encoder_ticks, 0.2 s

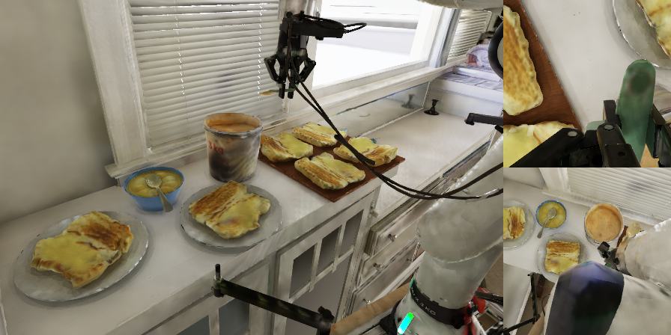R joints 2 -14 11 -104 8 89 24, 451 145 295, -4 9 -99, 20 98 8, 21. Camera -224 604 543, 76 -41 -50, -46 -89 2
2066,1886,2173,864,2138,3065,2327,21

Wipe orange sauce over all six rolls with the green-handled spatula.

2110,2058,2238,1050,2115,2972,2433,0
